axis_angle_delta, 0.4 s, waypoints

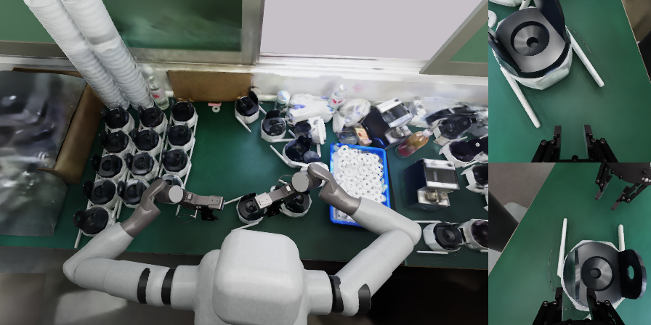R 274 -52 117, -23 48 -85, 90 44 1, 30. L 263 134 62, -10 -58 -81, -99 16 1, 29. Camera 30 34 1145, 40 0 -92, 4 -100 2

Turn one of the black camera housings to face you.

right position: -0.5 0.7 -1.2; rotation: -0.34 0.48 0.81 0.5; gripper: 2.5
left position: 0.0 0.0 0.0; rotation: -0.94 0.30 0.18 0.1; gripper: 2.9
